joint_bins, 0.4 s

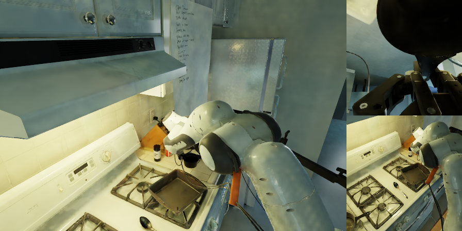R joints -19 37 -23 -88 -27 112 114, 431 -525 137, -50 -41 -77, 64 -77 -1, 19. Camera 175 351 763, 43 -81 -39, -88 -47 0

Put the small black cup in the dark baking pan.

147 114 129 106 126 124 148 0
